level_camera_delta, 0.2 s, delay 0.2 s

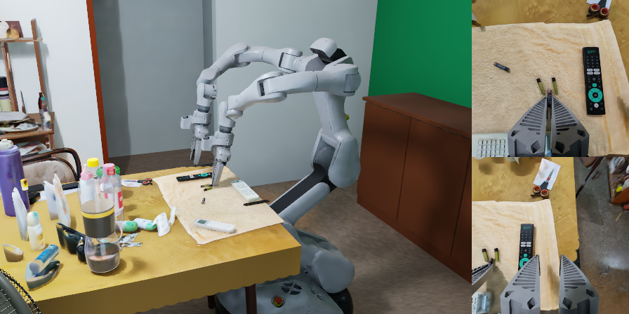R -200 752 2029, -19 98 -8, -35 0 94, 53. L -94 801 1860, -19 98 -7, -34 0 94, 8. Camera 827, 0 34 94, 100 0 0

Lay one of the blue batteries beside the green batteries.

R500500500500500500491 L499491498501500500515
